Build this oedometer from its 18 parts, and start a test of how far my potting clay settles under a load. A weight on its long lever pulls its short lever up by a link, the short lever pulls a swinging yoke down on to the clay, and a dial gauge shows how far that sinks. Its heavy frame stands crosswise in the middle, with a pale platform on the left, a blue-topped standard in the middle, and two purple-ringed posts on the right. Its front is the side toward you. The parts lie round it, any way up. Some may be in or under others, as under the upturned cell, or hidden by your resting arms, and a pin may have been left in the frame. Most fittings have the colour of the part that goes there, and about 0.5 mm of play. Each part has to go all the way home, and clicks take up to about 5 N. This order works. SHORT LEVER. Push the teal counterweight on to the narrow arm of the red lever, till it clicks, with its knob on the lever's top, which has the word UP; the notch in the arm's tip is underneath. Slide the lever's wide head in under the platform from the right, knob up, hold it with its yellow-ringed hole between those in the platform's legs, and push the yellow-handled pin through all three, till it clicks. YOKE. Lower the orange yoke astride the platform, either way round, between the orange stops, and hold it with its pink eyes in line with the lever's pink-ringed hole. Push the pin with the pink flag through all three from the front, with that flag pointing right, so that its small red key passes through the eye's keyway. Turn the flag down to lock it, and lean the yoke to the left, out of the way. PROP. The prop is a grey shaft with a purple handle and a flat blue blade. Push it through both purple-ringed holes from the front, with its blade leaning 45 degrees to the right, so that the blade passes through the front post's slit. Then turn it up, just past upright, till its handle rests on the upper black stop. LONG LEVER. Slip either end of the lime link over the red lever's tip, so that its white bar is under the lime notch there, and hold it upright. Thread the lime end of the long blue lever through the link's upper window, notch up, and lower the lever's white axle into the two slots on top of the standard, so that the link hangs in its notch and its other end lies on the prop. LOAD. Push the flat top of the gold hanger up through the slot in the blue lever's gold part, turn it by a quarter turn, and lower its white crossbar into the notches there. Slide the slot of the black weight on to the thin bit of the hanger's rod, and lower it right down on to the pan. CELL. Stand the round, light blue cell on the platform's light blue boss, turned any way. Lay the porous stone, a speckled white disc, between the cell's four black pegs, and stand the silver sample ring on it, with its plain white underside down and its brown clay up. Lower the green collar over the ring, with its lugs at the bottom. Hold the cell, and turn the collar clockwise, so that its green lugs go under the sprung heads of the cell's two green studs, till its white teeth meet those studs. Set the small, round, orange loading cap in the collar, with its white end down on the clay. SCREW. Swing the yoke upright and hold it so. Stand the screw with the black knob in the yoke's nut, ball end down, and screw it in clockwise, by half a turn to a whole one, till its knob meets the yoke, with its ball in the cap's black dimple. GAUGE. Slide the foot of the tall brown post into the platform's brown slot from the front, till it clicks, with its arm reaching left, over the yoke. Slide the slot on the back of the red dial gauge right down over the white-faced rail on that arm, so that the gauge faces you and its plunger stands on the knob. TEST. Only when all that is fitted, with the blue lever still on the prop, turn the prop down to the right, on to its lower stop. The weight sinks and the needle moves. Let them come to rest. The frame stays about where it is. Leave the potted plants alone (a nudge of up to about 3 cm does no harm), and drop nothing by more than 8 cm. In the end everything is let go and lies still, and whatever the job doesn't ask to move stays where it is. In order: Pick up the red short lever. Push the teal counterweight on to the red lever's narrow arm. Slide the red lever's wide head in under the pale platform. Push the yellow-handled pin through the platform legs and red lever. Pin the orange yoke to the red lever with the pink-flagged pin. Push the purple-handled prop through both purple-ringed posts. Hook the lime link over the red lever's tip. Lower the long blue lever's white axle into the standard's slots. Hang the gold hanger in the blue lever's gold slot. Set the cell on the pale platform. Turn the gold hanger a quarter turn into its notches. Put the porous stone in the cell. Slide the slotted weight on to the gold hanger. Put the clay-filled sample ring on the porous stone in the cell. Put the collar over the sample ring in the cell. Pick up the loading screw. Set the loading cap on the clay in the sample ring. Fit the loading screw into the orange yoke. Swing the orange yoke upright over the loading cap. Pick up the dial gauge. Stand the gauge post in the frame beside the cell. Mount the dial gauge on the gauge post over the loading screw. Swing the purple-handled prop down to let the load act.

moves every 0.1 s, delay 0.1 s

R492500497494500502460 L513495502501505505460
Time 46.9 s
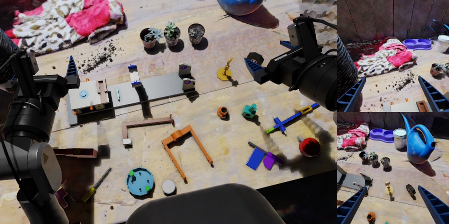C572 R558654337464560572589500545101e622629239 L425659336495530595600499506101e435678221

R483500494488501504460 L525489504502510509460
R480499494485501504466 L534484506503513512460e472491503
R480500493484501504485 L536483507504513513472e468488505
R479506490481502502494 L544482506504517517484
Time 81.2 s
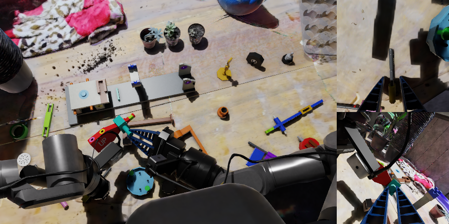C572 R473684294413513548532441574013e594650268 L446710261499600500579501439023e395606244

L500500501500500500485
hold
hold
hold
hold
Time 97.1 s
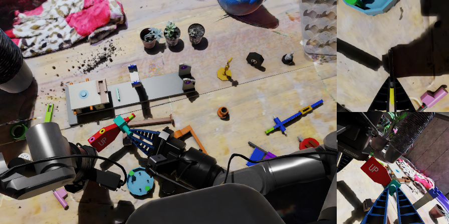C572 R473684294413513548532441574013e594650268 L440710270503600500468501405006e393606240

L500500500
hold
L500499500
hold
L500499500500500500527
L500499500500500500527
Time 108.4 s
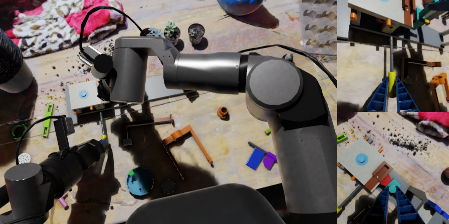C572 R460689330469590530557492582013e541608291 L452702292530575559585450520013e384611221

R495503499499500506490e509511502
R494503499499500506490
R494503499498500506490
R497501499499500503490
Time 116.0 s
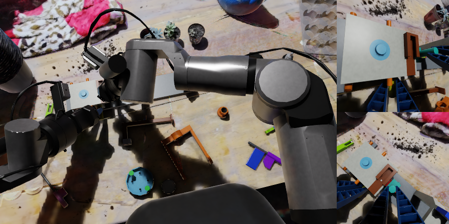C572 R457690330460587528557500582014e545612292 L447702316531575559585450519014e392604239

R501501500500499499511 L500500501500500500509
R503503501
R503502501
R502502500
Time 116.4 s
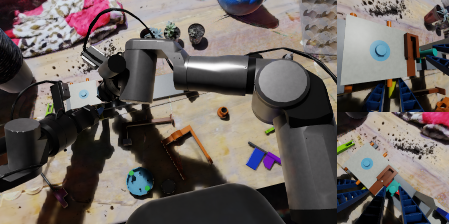C572 R457690330460587528557500582025e545612292 L447703316531575559585450519023e392604239

R502502500
R506491497 L496490492
R510480494499501500500 L492481484
R509464495499502501500 L495478483497496495500
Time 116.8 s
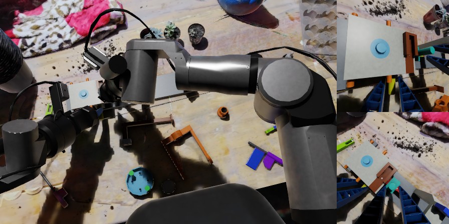C572 R459688329461588527557500582025e547611292 L446700314531575559585450518023e392602237

R508456496499504501500 L502481485494493490500
R522462493498510501500 L510485490491489484500
R536473489496514501500 L515489493489485481500
R547486488495516500500e540493498 L517491494488484480511
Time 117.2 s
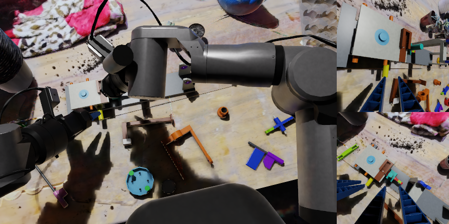C572 R467675326463589528566504575025e554603292 L448693309537575555572439534023e390596232

R549492487495517501500e542498496 L519491494488485479511
R550498485495517501500 L517489497488485479506
R551499485495517501500 L515487500488484479500
R548499486495515501500 L513485503488484480500
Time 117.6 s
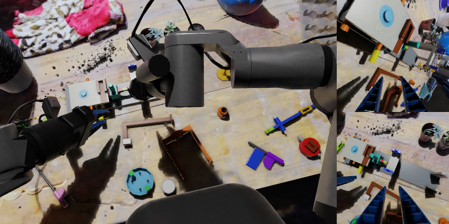C572 R487672321470590530583509555025e571600290 L456689307547571552540430559033e390596232

R545500487495514500500 L512484503488484480500
R539500489496513500500 L512484503489484479500
R535500490496512500500 L513484503489484479500
R529499491497510500500 L511483505488484479500
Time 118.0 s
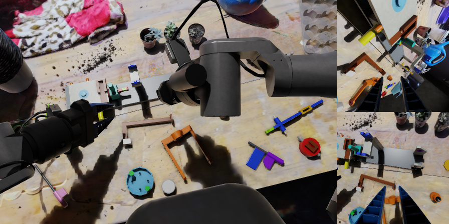C572 R504672316476592530592513536025e584598286 L461682309556564553502435576033e390596231

R524499493498508501500e520503490 L507481509488484479500
R522500493498507501500e519503490 L504481511489485480500
R523501493497508500500 L504481512490484479500e493514491
R514500495498504500500 L503481512489484479500e489521487
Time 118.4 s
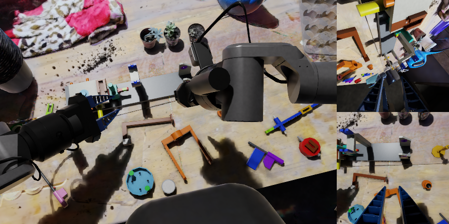C572 R515672313479593529596514524025e592598282 L465675313561554557466453581033e389597230

R504499499 L501481511488484479500
L497482513490484480500
L493483514490483478500
L491484515489483478500
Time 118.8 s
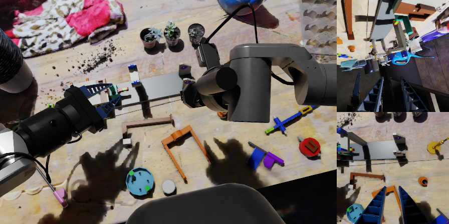C572 R517672313480594529597514522025e594597280 L465666318563544564437481575033e386604226

L490484516489483479500
L488483517490483480500
L488485515490484480500
L485487515491484479500
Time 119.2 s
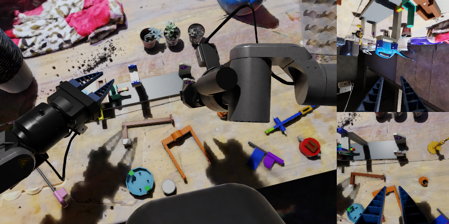C572 R517672312479594529597515522025e594597280 L460660325558535573419514557033e386604226

L482489514491483479500
L480491514490483479500
L480490514490483479500
L478491514491483479500
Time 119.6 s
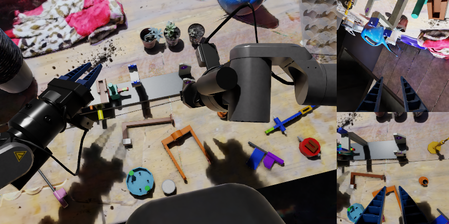C572 R517672312479594529596515522025e594597280 L452656332549529582418547532033e386603226

L477494512492483479500
L474498510492483479500
L473501508491483479500
L472501508491483479500
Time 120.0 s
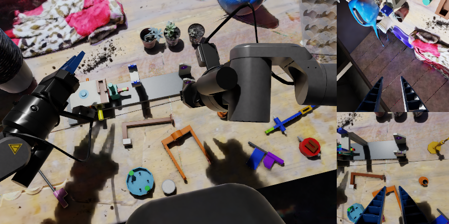C572 R517672313479594529597515522025e594597280 L442654337535526590432573506033e386603226

L472500508492482479500
L470503505492481480500
L471507502492482480500
L472509499493482480500
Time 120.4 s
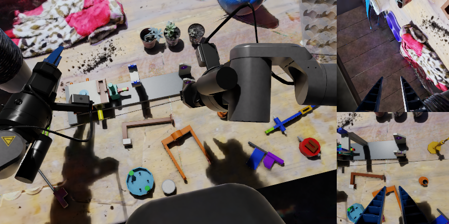C572 R517672313479594529597515522025e594597280 L430656339519529594460590481033e386603226

L470511498493481481500
L471514496492481480500
L471514495492481480500
L472516491492480481500
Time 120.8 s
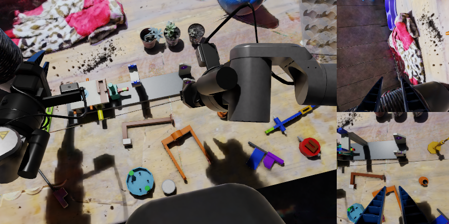C572 R517672313479594529597515522025e594597280 L418661338502536593495593464033e386603225

L472518488492480482500
L476519486492480482500
L475520485493479482500
L479520482493479482500
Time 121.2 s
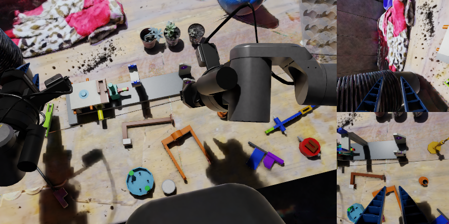C572 R517672313479594529597515522025e594597280 L407669333487548587532585458033e386603225

L480522479492479482500
L483523475491479483500
L484524473491479484500
L487523472492479484500
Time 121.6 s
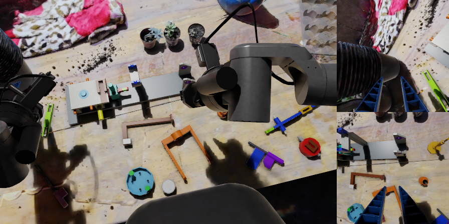C572 R517672313479594529597515522025e594597280 L400679323476563574565567464033e386603224

L487523471491478484500
L491523468490477485500
L496521465490477485500
L501520463490478486500
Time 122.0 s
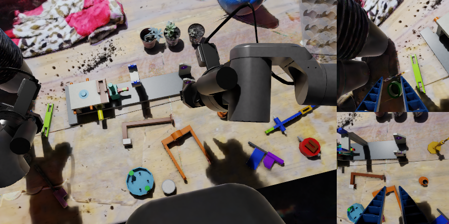C572 R517672313479594529597515522025e594597280 L397689310471578556587545482033e385602224

L501520462489478486500
L506518460489478486500
L508515459488477487500
L513513457487478488500
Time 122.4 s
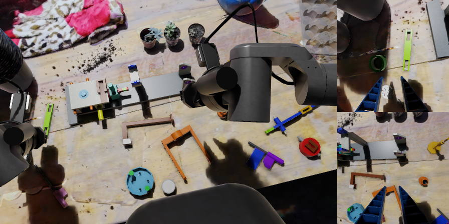C572 R517672313479594529597515522025e594597280 L399697293474591533597525507033e385602223

L515511457487478488500e498506496
L518508457486478489500e498506495
L519507456485477489500
L521502461486481490500
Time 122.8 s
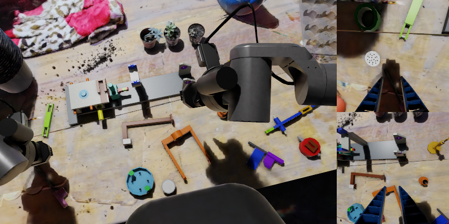C572 R517672313479594529597515522025e594597280 L407701275485599507593512535033e385604222

L521498464487483491500
L519496470489485493500
L516496473490487494500
L514496478491490495500
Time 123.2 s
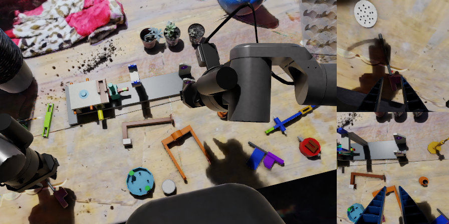C572 R517672313479594529597515522025e594597280 L416701261498599486583509554033e385604222

L512497481492491496500
L512497482493491496500
L512497481493491496500
L506498489496495498500
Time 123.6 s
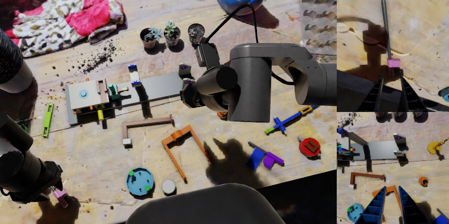C572 R517672313479594529597515522025e594597280 L422699253507597476576510564033e384604221

L501500496
hold
hold
L500509497
L500516495499499499500
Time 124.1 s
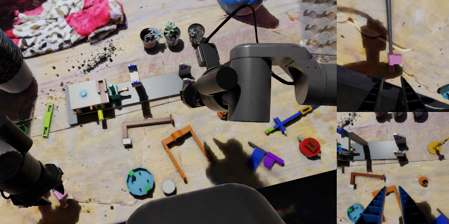C572 R517672313479594529597515522025e594597280 L423699252509596474575511566033e384604221

L501517494
L499511497
L500509498
L500509498
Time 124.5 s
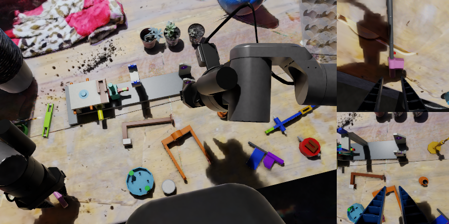C572 R517672313479594529597515522025e594597280 L423705250510596473574511566033e384606221

L501509497
L501508497
L501508498
L500505498
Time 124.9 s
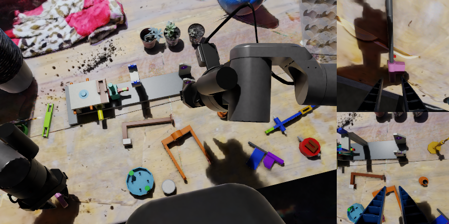C572 R517672313479594529597515522025e594597280 L423708249510596473574511566033e384608222

L500505499
L500506499
L500504499500500500467
L500502499500499500467
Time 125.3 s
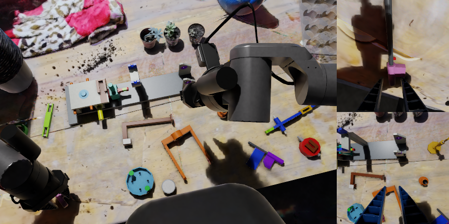C572 R517672313479594529597515522025e594597280 L424709249510596473574511566027e384608222

L500501500500499500480
L499501500500500500489
L499501500500500500489
L499501500500500500489
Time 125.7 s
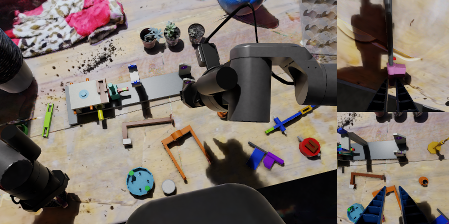C572 R517672313479594529597515522025e594598280 L424710249511596473574510566012e384608222

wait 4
R490500505499499506496 L501487500
R481500511498497513500 L502474500500501499490
R478500513498497516500 L511471509505506494490
R478501513498497517500 L519475515510511490490
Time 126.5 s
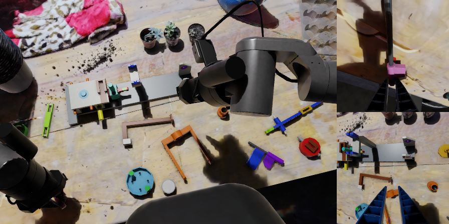C572 R511671315467591526593527525022e596599280 L425704249512596473576509565012e384606220

R471501509497495521500 L525477517512513488490
R466502507496495524500 L527477518512514487490
R464503500495495525500 L529478519513515486490
R463503493495494525500 L529478519513515486490
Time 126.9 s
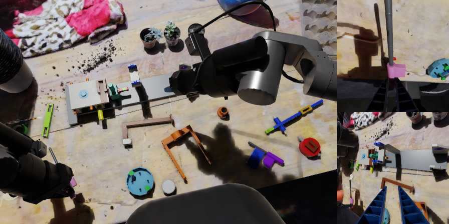C572 R498671318438576518577555531022e599607278 L435694256525596485586484548012e384602217

R463503486495494525500 L528478518513515486490
R464503482495495525500 L528478518513515486490
R467503476495495525500e499563488 L527480517512514487490
R469503473495494525500e494574481 L525481517511513488490
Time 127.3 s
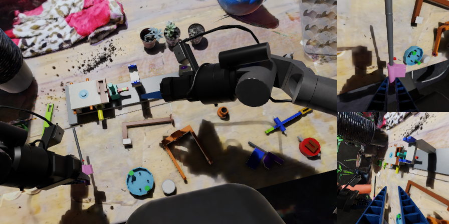C572 R482670312413550508549580534022e599622276 L447685263542591496589460522012e384601216

R476503472494495524500 L523483515509512489490
R482502473494496522500 L521484513509510489490
R486502475495496518500 L518487511507508491490e499511504
R488501477495497516500 L515490509506507493490e500511505
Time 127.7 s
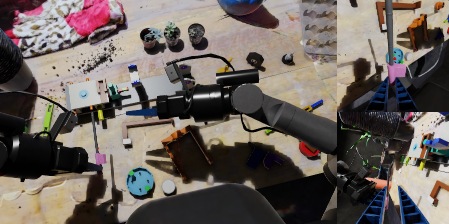C572 R473670301402520498518593532022e596648267 L456679269555583500583445500012e384602218

R490500480496497514500 L514490508506507493490
R491500482497497512500 L513490508505507493490
R492499484498498511500 L508494506503504496490
R492499483498498511500 L503498502
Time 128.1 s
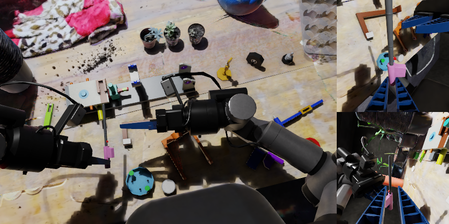C572 R469670293400501492499596529022e590661259 L461675272563578500577438488012e384606220

R495500490498498507500e487516486
R498500497e493508493
hold
hold
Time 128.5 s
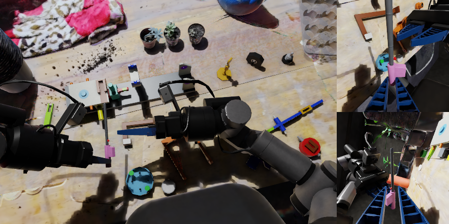C572 R468670290401493491491596527022e586667254 L461675272563578500577438487013e384606220

hold
R491499498499501500500
R485499497
R484498494
R487497496
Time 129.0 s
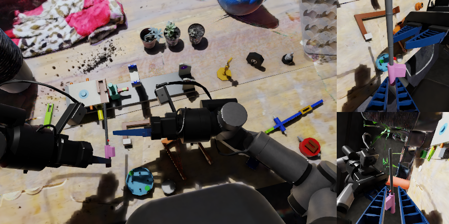C572 R465670289401493492491596526022e584668254 L461675272563578500577438487013e384606220

R489498497
R490498498500500500500
R492499499
R492498498
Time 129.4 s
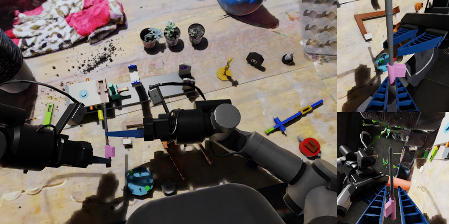C572 R461670289401493492491596526022e582668255 L461675272563578500577437487013e384606220

R494499498
R494499499
R493499499
R495499499500500500478
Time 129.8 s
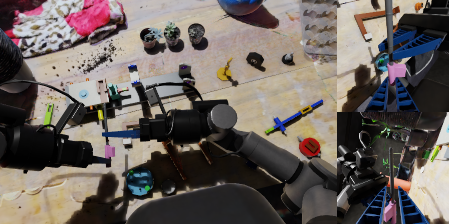C572 R458670288401493492491596526022e581668256 L461675272563578500577437487013e384606220

R498500499500500500478
R499500499500500500490
R499499499500500500495
R499499499500500500495
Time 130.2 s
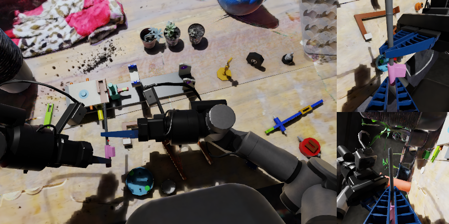C572 R458670288401493493492596526006e580668256 L461674272563578500577437487012e384606220

R499499499500500500495
hold
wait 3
L500500500500500500514
L500500500500500500510
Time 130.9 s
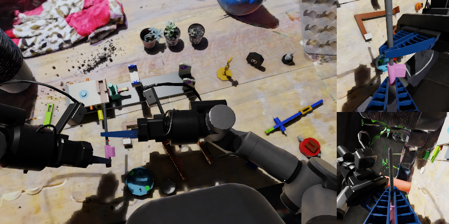C572 R458670288400493493492596526006e580668256 L461674272563578500577437487013e384606220

L500500500500500500507
hold
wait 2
L493491500
L486483500
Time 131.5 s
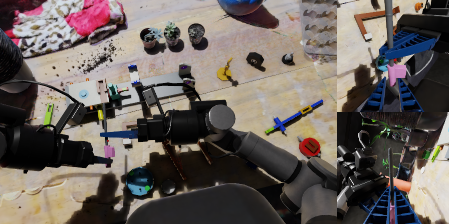C572 R458669288400493493492596526006e580668256 L461674272563577500577437487022e384606220

L480479503
L480478503
L487486503
L494495503
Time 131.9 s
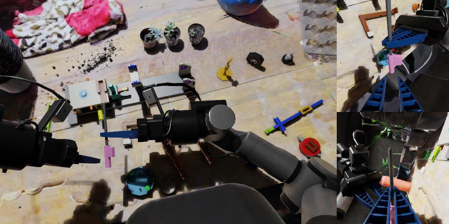C572 R458669288400493493492596526006e580668256 L455667272563577499577437487022e383602217

L498499501
L498499501
L498499501
L498499501
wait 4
R508497511494502502495 L503489505500495497506
R516493522489504505495 L507478509500490493506
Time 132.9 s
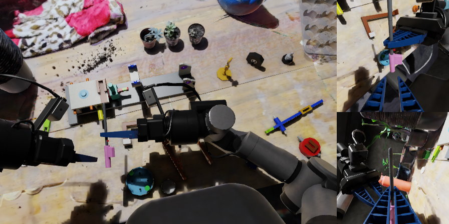C572 R458669289401492493491597525006e581668256 L455665273564577501577437489023e383601216

R523492532486506506495 L509474511500487491500
R525492534484506507495 L510476511499486491500
R528491538483507507495 L515478519499483488500
R530491540482508507495 L520480526499481486500
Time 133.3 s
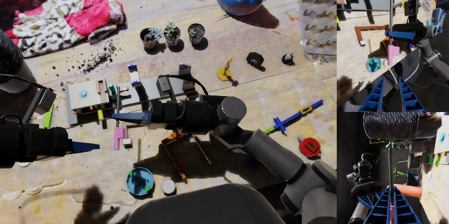C572 R466665301402483502483598504006e581669254 L459654279572568515568427503027e383598211

R529491538484507507495e499505492 L522489527499482487500
R527493535485507506495e498505492 L523496527500484489500
R522493529488506506495 L522501523499487490500
R518495523490505505495 L519503519499489491500
